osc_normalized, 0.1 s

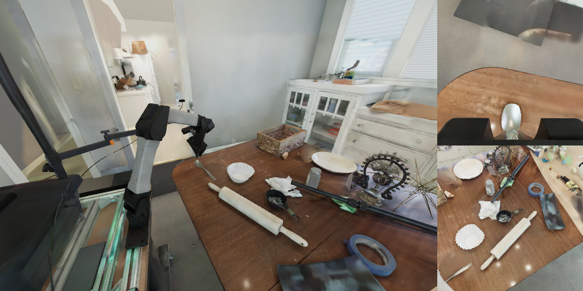R 306 302 75, -17 50 -85, 92 39 5, 15. Camera 184 -478 555, 27 84 -47, 95 -32 -3

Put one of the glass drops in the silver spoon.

[0.001, 0.001, 0.005, 0.002, -0.004, 0.002, 0.64]
